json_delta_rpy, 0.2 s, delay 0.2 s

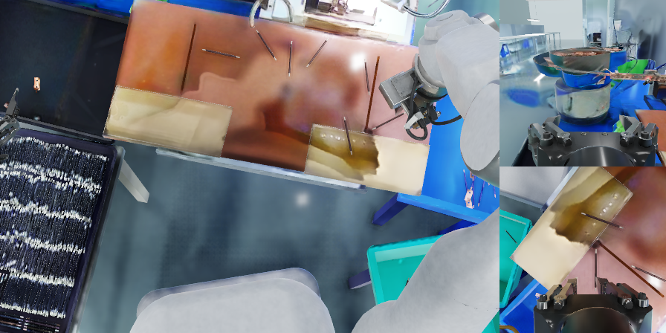R 412 -383 48, -1 0 -100, 94 34 -1, 27. L 541 326 154, 93 -25 -27, -26 -96 -1, 88. Camera 85 -47 1136, 25 -4 -97, -15 -99 0

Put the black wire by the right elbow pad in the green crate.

{"right": {"position": {"x": 5.3, "y": 0.7, "z": -1.7}, "rotation": {"roll": -0.1, "pitch": -0.4, "yaw": -0.4}, "grip": 0.32}}
